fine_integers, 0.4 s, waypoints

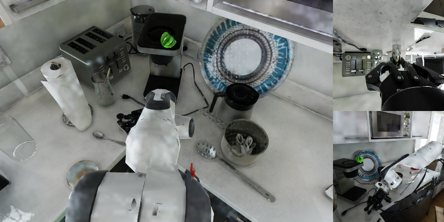R 628 231 68, 24 88 -41, -96 27 2, 33. Camera 119 -63 823, 62 12 -78, 18 -98 0
62802,23055,6776,-12565,16731,8384,3299

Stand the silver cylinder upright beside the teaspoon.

62586,22424,5708,-12354,16796,8162,40
